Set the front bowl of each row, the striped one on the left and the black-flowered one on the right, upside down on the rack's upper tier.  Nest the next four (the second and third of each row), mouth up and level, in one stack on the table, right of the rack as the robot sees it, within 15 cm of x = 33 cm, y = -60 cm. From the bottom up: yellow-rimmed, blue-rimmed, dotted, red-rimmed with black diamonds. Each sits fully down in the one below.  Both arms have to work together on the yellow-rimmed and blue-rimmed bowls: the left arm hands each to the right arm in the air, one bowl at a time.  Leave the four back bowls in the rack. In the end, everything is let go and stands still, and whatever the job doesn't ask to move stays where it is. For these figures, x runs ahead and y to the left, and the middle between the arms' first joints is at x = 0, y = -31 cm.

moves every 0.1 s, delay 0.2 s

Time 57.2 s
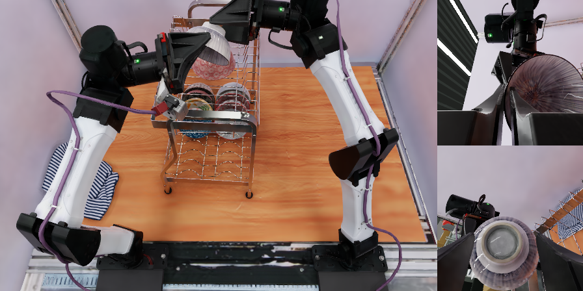C560 R493612392401494512501587550074 L493606373599493515504598522007

R500498499
hold
hold
hold
R499500500500500500493
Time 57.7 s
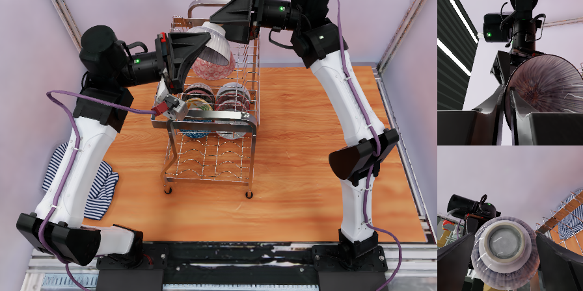C560 R493611392401493512500587550074 L493606373599493515504598522007

R499500499501500500493
R499500499501500500460
R499500499500500500460
R499500500500500500460
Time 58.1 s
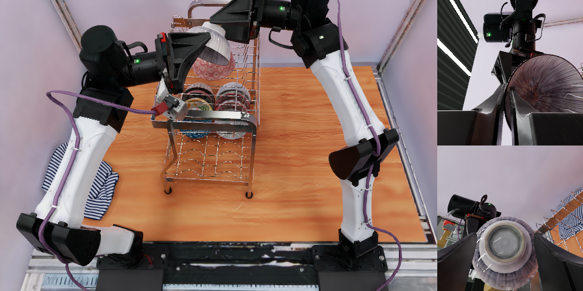C560 R493611391401493512500587549062 L493606373599493515504598522007

R499501500500500500460
R499501500501500500460
R499501500500500500460
L500500500501500500536
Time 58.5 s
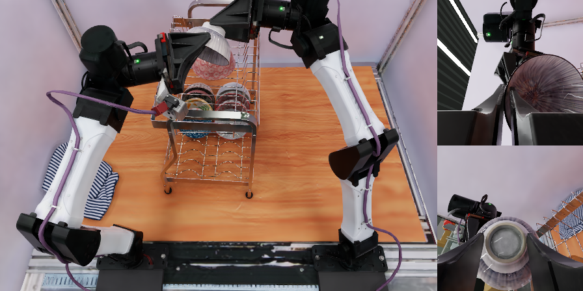C560 R493611391401493512500587549050 L493606373599493516504598521007

L500500500501500500536
L500501500500500500531
L501507503497500501500
R502500502 L502511507495500501500
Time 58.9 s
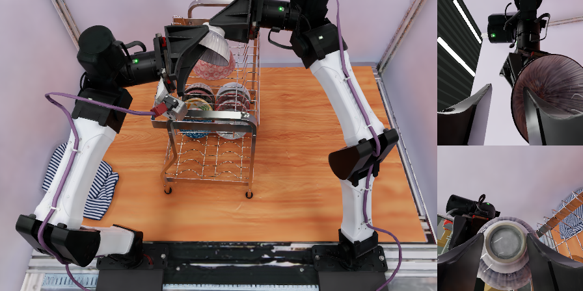C560 R492611391401493512500587549050 L492604372598491515505597526042

R502500502 L502512508494500501500
R502499501 L502512508495500501500
R502499501 L493514504495500501500
R501498501 L483516501495500501500
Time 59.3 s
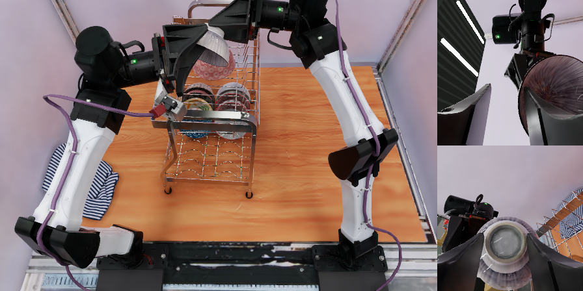C560 R492611391401494512500587549050 L492603371598491515505596527043

R501497500 L469518497494499501500
R501497499 L458515491495497501500
R501497499 L464508487
R501497499 L468512491496497500500
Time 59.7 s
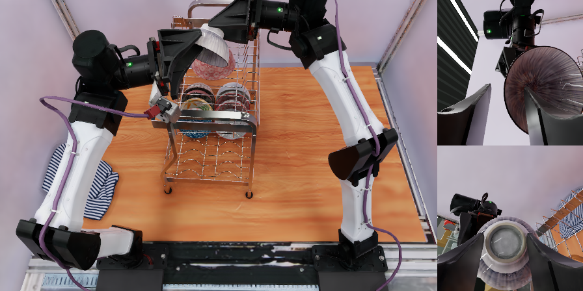C560 R492612391401494512500587549050 L487608373598493518503597522043

R500497499 L470519500492495500500
R500497499 L466529510488492501500
R500497499 L473524510489493501500
R500499497504500499490 L475526511489494500500
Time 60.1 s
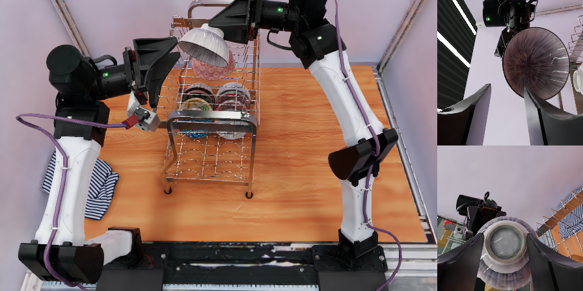C560 R492612391401494512500587549050 L476610370597493523502598521043

R499501496506500498490 L475530513488494500500
R498502494507500498490 L469536517487492499500
R499502495505501498490 L475529515489493499500
R497503492507501497490 L477531515489495499500
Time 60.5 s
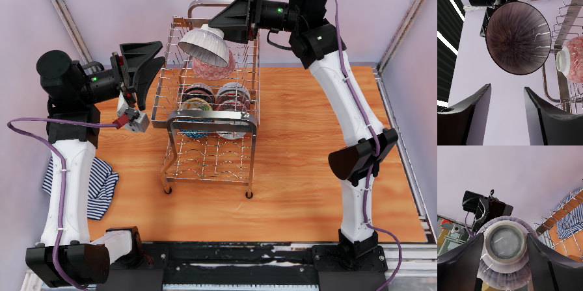C560 R492612391401494512501586551050 L467616374595496531499599514043

R495506488509500495490 L478532515489495499500
R494508485511500493490 L472539520487493498500
R496506485509499494490 L477536518488494498500
R498505483511500494490 L481539517488495498500
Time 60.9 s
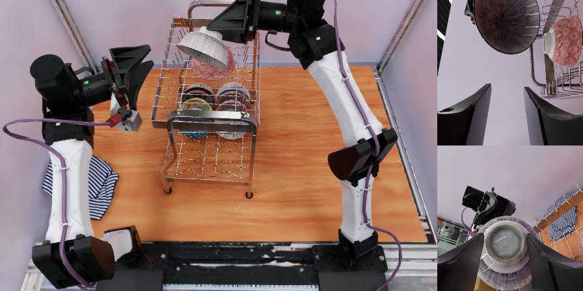C560 R491613392401495513503582556050 L461621378593498537499600508043

R499502481514500494490 L483541515488496498500
R498503479516500493490 L481547517487496498500
R500499478513499495490 L484541514489497498500
R500500478514498494490 L488543513489498498500
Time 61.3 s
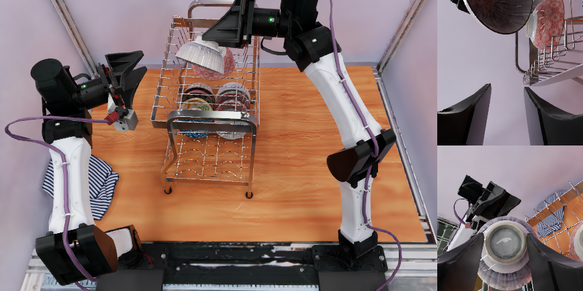C560 R488619390401501513509576565050 L454631384590500544501600498043

R501501479515498494490 L492545510489498498500
R500503479517499493490 L493551511488498498500
R500500479513499495490 L493543509489498498500
R501499477514498494490 L494544509489498499500
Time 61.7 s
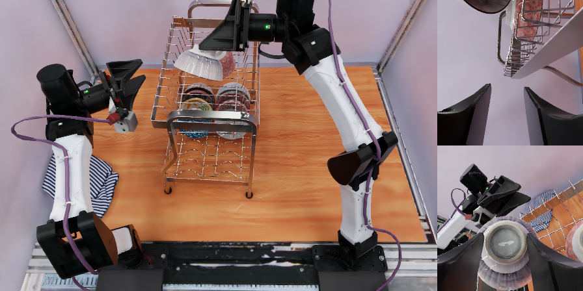C560 R487621388401505513513566574050 L451642388589503546502599489043

R502499477515498494490 L496545509489498499500
R501501478517497493490 L497553509488498499500
R502499480514497494490 L497546507489498499500
R502499479514497494490 L499546507489498499500
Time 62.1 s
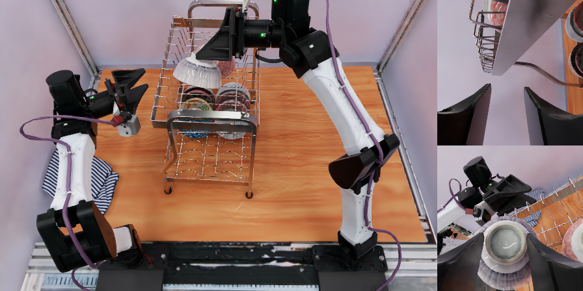C560 R485624385401509513516558580050 L450651390589506546503598482043

R502499479515497494490 L503544506490499500500
R502498478517497493490 L506551506488500500500
R503494478514497495490 L504542505490500500500
R504495478515496494490 L507542504489500501500
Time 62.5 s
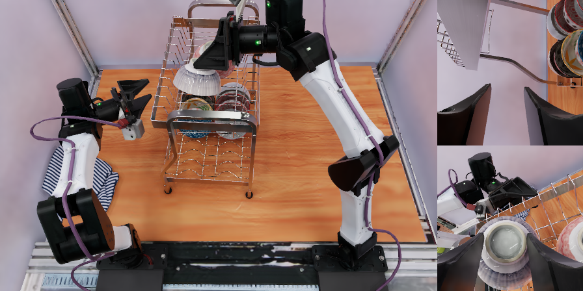C560 R484628384402514514519547586050 L449663393588510547505596472043

R504495479516496494490 L510542503489500501500
R504495479518496493490 L515550503486501502500
R503493477520495493490 L519555503483501503500
R503491475522495493490 L522552503483500504500
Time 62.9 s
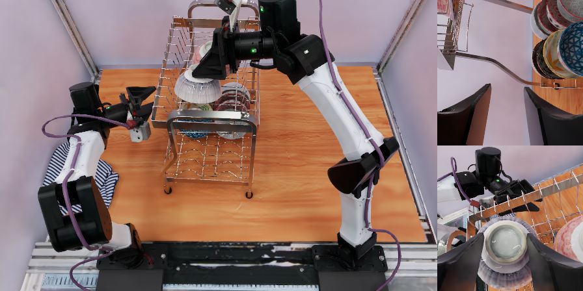C560 R483632381403521515521534592050 L452676395588515545503593462043

R504488477521495494490 L521545500485500504500
R505487478520495495490 L524543500485500505500
R506487480519495495490 L525542501484499506500
R506487483516495496490 L522537501485499505500
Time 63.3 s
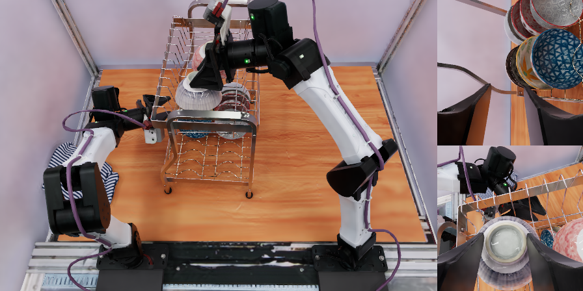C560 R481635378405528515521517596050 L460688397588524540499587451043

R507486485511496498490 L524531506490499505500
R507483486508496500490 L522523511494498506500
R506483487506497502490 L518515513498498505500
R505483487505497502490 L517508516502498504500
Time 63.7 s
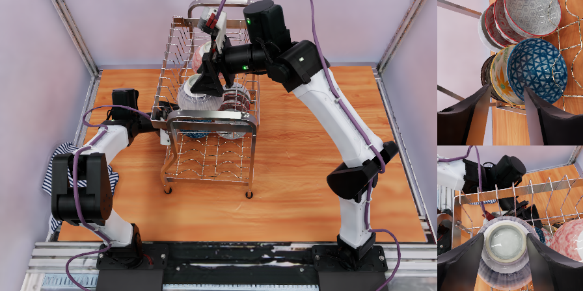C560 R481636376407532517519506598050 L468699397587534535492580441043

R504483487504497503490 L513502518505497503500
R504484488503497503490 L513499519506498502500
R503487490502497502490 L513498517506498502500
R501492493501498502490 L508495514505498501500
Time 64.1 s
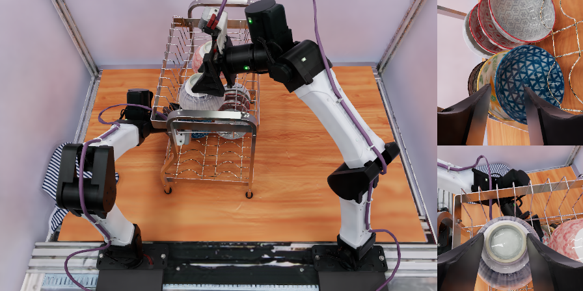C560 R482635376407531517519503598050 L474705400585539534488579440043

R499498496 L506494512505498500500
R498503499 L506494512505499500500
R498504500 L507496512504499500500
R498505501 L508497511504499500500
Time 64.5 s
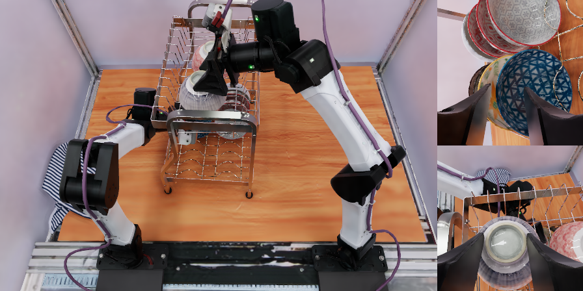C560 R483631373406529517517500598050 L477706402584540536486581443043

R498505502 L508496510504499500500
R498503502 L507495510504499500500
R499500502 L505494509503499499500
R499497502 L503494508
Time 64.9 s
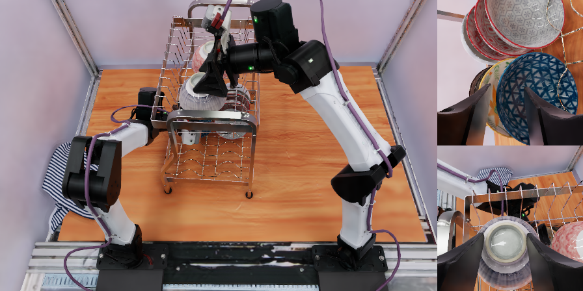C560 R483632373406530515517502599050 L479707404584541537485582445043

R499497501 L501493507
R500498501 L501492506
L501493505
L501493505
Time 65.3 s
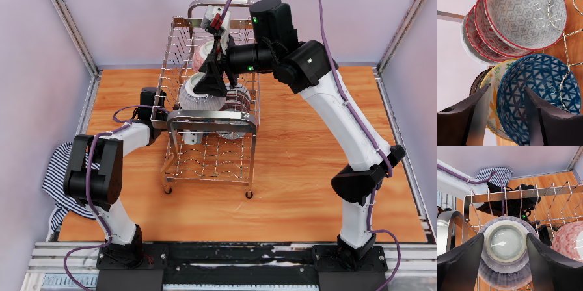C560 R483632373406530516517501599050 L480708404583541538484582445043

L501494505
L501495503
L501498501
hold
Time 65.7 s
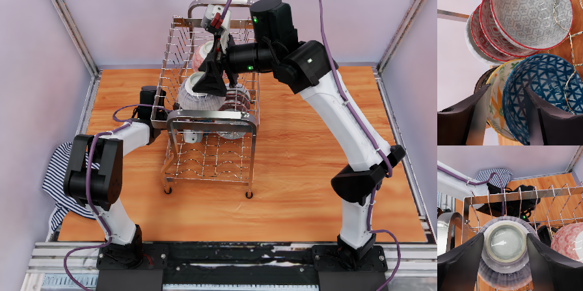C560 R483632373406529516517501599050 L480706406583539539485583446043

hold
hold
hold
hold
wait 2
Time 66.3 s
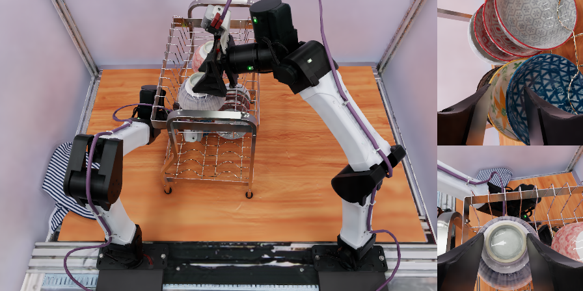C560 R483632373406529516517501599050 L480706406583539539486583447043

hold
hold
L500501499500500500490
L500501499500500500490
L500501499500500500461
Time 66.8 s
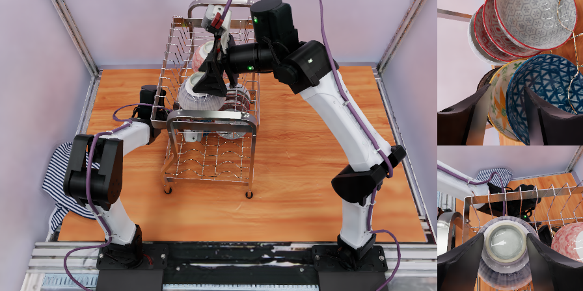C560 R483632373406529516517501599050 L480706406583539539486583447041

L500501499500500500467
L500501499500500500480
L500500498500501500495
L500500498500501500495
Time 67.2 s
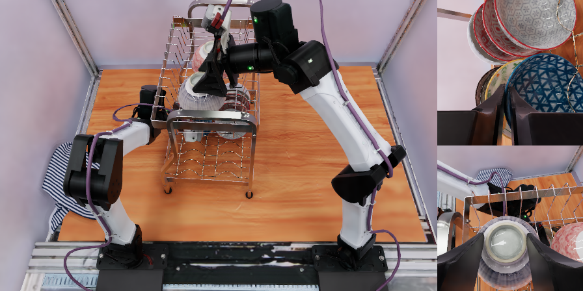C560 R483632373406529516517501599050 L480706406583539539486583446007

L500500498500501500495
R500504500500502499490 L500497499505501500495
R502507501499505499490 L500494500509501500495
R502512501499505499490 L500491500515502499495
R501511501501505501490 L501488500520503499495
R499507502503504502490 L501485500524504499495
